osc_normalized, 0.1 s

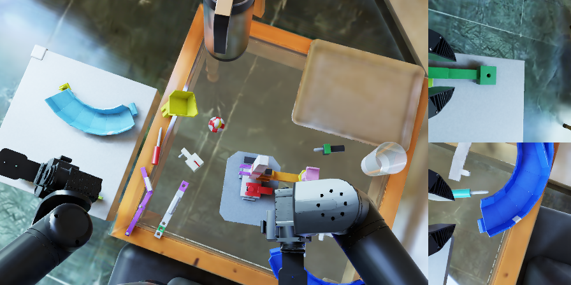R 218 -130 89, -6 -15 -99, -30 94 -13, 30. L 166 403 58, -3 52 -85, 100 -1 -4, 34. Camera 172 16 1086, 18 6 -98, 31 -95 0

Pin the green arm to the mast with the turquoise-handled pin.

[0.025, -0.044, -0.049, 0.041, 0.077, 0.015, 0.35, 0.000, 0.000, 0.000, 0.000, 0.000, 0.000, 0.29]
